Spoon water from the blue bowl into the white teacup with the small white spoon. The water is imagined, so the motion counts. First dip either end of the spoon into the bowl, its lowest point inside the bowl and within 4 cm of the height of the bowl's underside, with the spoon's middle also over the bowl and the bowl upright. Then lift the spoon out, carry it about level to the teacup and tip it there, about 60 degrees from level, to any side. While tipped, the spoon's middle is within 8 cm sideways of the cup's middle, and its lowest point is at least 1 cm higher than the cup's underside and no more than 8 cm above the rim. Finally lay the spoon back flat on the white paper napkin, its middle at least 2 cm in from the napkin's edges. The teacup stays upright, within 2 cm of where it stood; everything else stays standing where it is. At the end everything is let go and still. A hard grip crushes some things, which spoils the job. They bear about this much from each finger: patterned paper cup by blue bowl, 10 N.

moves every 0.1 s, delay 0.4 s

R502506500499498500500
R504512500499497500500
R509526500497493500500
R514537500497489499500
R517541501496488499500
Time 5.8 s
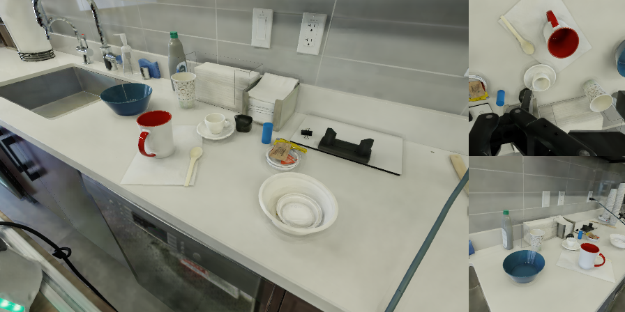C539 R453508362505595531423484562088e375460248

R518545501496487498500
R518546502496486498500
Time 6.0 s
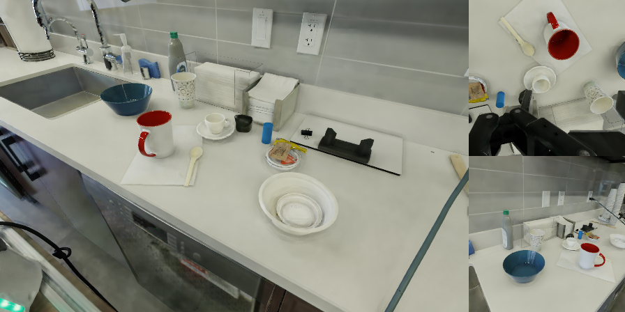C539 R453510362504595530422484561088e375460249

R518546502496486497500
R519547502496485497500
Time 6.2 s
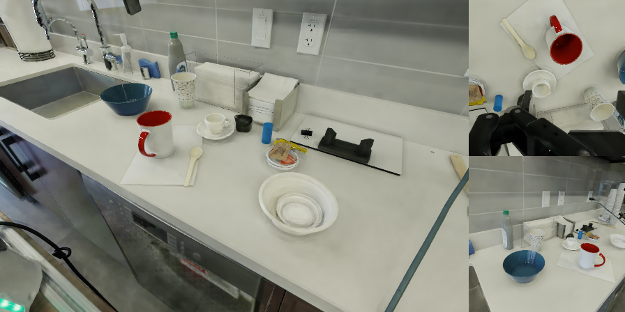C539 R454515361503596529420485558088e376459250

R519547501495485497500
R519546501495485497500
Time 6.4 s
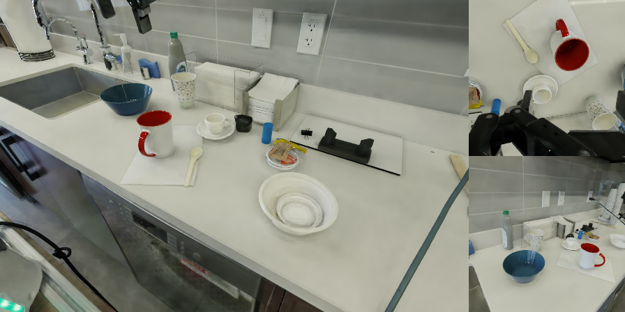C539 R457522361501596527417486553088e379457251

R519547502496485497500
R519547502496485497500
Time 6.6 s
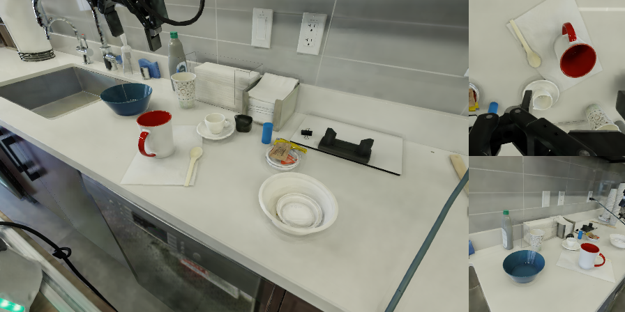C539 R459529361500597525413488548088e382455253

R519547502496486497500
R518548501496486497500
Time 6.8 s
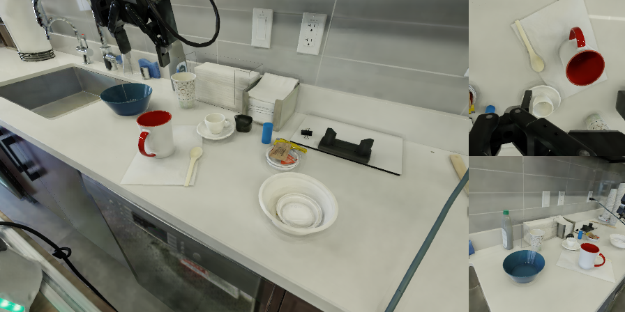C539 R461536361499598522410490542088e385453256

R518548502496486496500
R518548501496487496500
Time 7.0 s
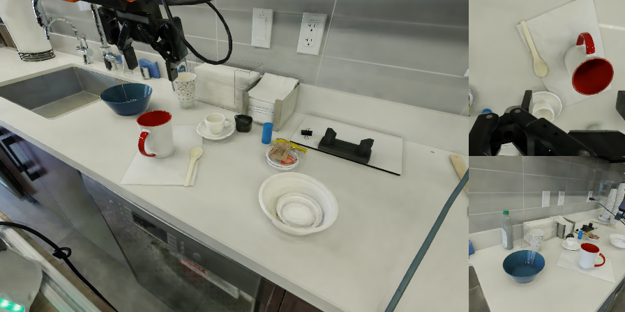C539 R463543361499598520407491537088e388451259

R517548501497488496500
R516549501497488497500
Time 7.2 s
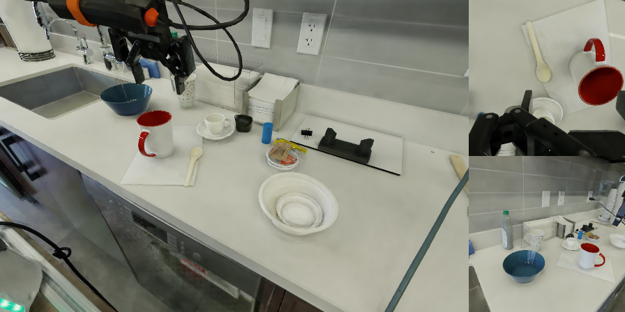C539 R465550361498598518405493531088e392449263

R515547501497489497500
R514545501497490497500
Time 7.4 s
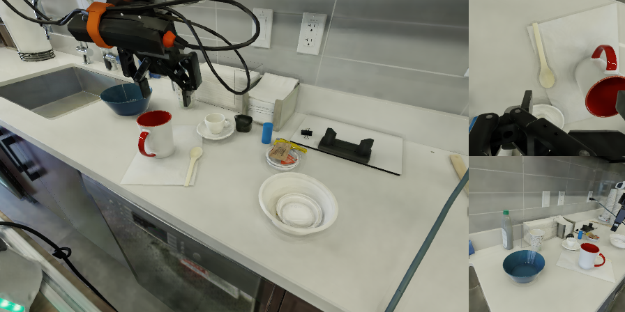C539 R467557361498599516403494525088e395448268

R513543502498491497500
R511541502499493498500
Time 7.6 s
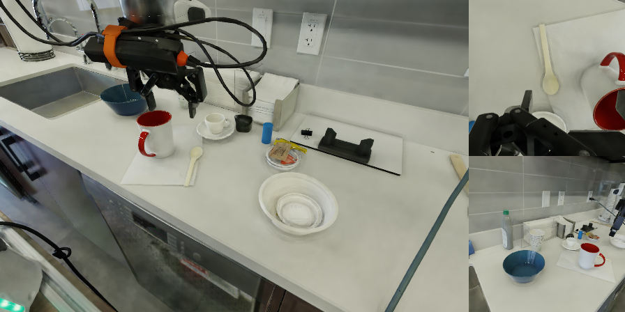C539 R469564361499599514402496520088e399446273

R509540502500494498500
R506538503500496499500
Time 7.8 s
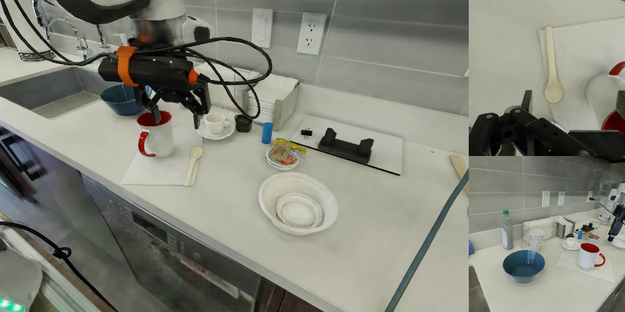C539 R470571361499599512401497515088e403445278

R505534503
R504525503
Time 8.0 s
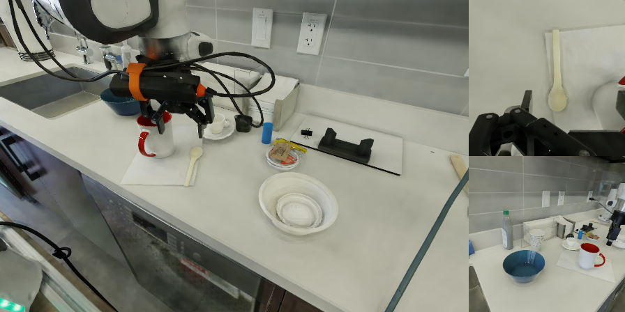C539 R472577361500599511401499511088e406445283

R504520503
R504516503
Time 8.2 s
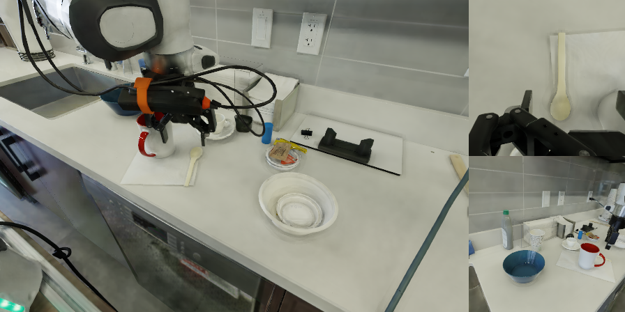C539 R473583361500599510400499509088e409445289

R504513503
R504511502
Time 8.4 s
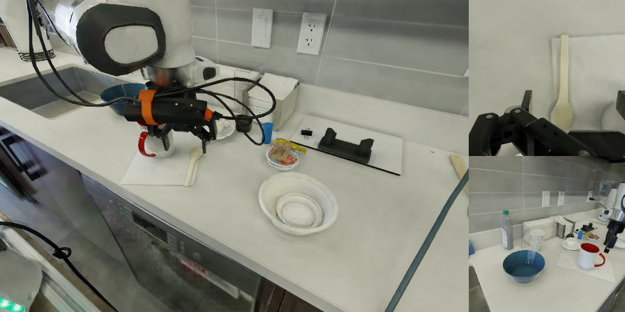C539 R473588361500600509400499508088e411445294

R504510502
R504510502
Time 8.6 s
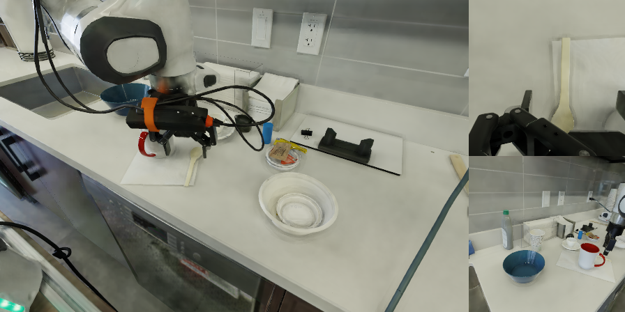C539 R473591361500600509400499507088e413446297

R504510503
R504510503
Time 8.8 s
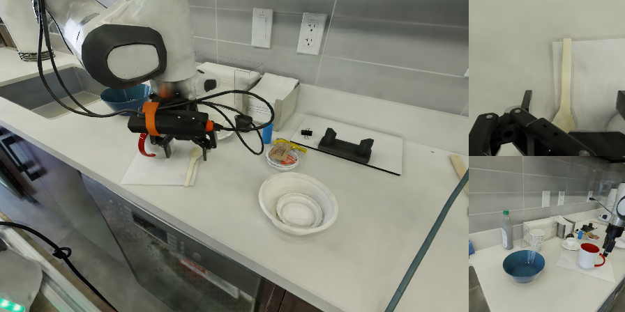C539 R473593361500600509400499507088e413446299

R505507503
R505503503
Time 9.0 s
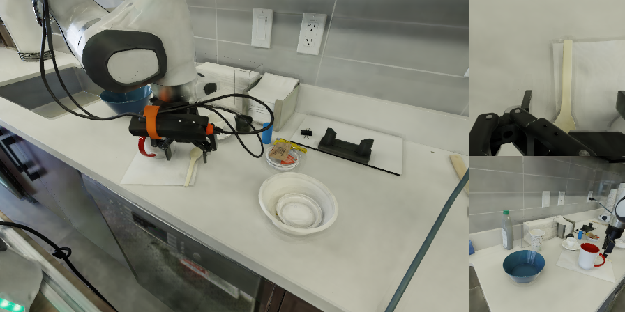C539 R473594361500600509400499507088e414446301

R505500503
R505499504
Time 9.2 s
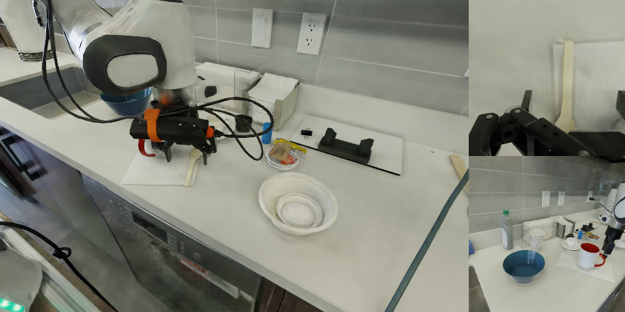C539 R473596361500600509400499507088e414447303

R505498504
R505498504
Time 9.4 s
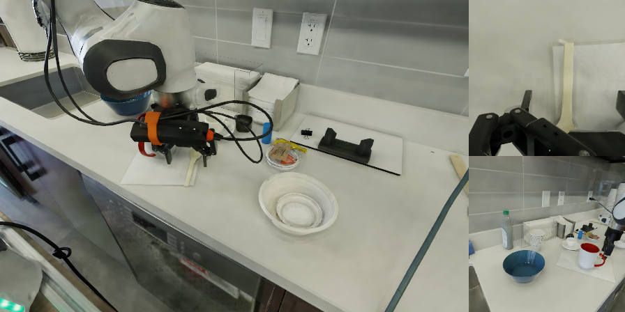C539 R473597361500600509400499507088e415447304

R504498503
R503499502
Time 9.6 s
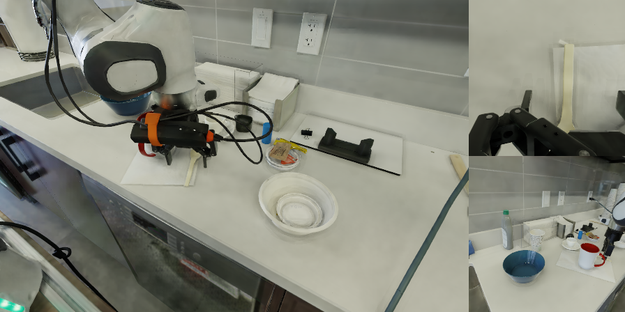C539 R473598361500600509400499507088e415447305

R502500501
hold
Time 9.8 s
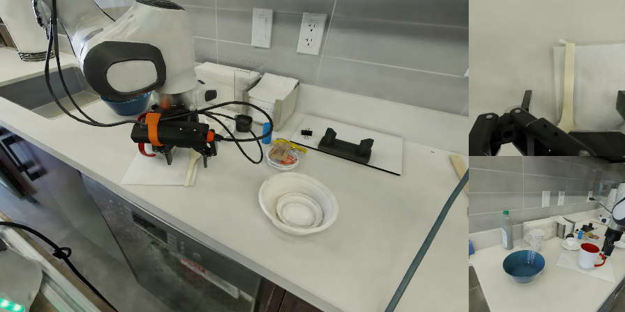C539 R473598361500600510400499507088e415447305

hold
hold
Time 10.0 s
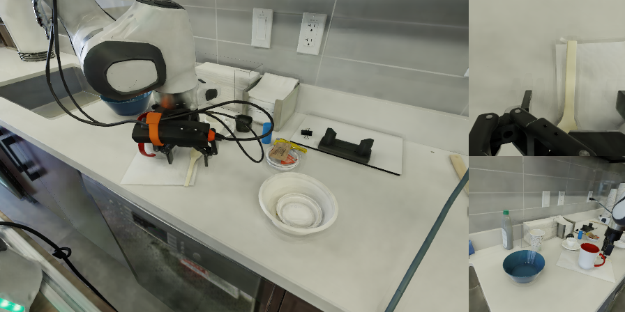C539 R473597362500599510400500507088e415447305

hold
hold
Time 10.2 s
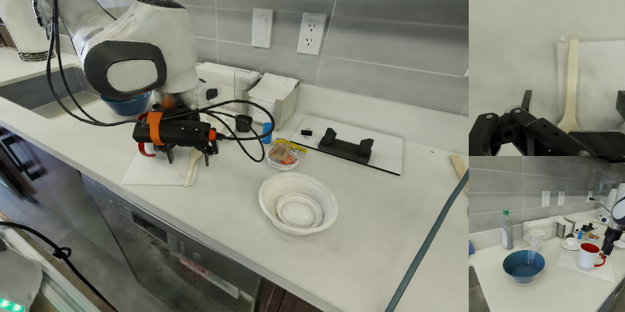C539 R474597362501599511400500507088e415447305

hold
R500500501500500500460
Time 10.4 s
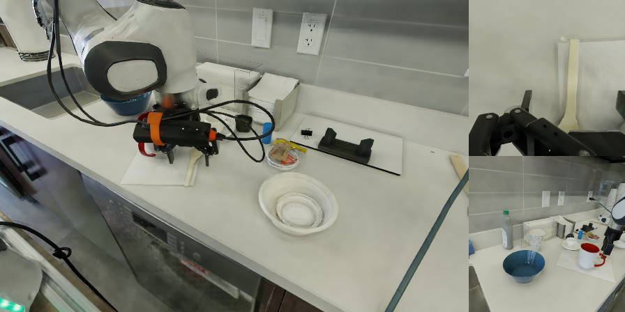C539 R474597362501599510400500507088e415447305

R500500501500500500460
R500501501500500500460
R500502501500500500460
R500504501500500500460
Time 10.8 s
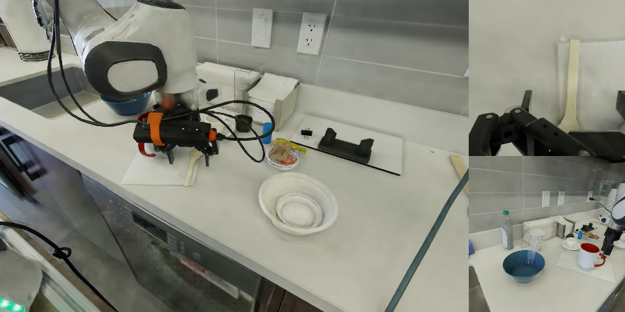C539 R474597362501599510400500507087e415447305

R500506501500500500462
R500508501500500500471
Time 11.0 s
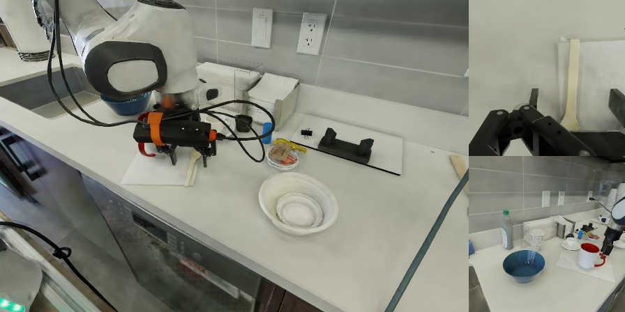C539 R474597362501599510400500507071e415447305

R500510501500500500480
R500508501500500500490
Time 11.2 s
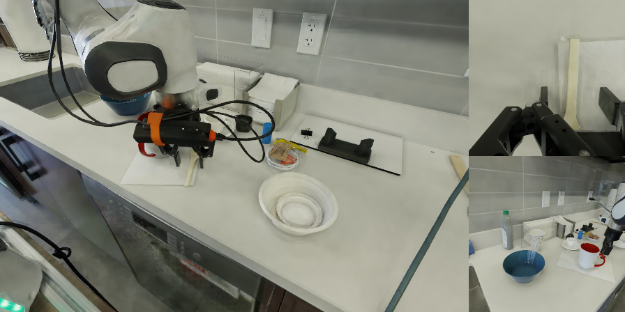C539 R474597362501599510400500507053e415447306

R500505502
R499503502
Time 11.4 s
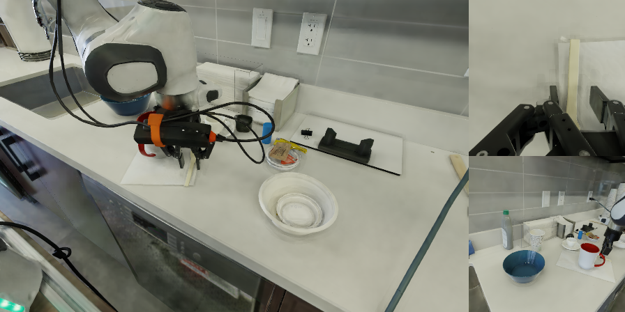C539 R474598362501599511400500507035e415448306

R499501503
R499500503
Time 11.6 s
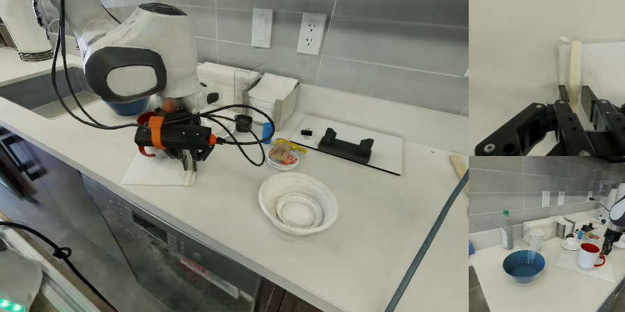C539 R474599362501599511400500508021e416448308

R498500502
R499500502
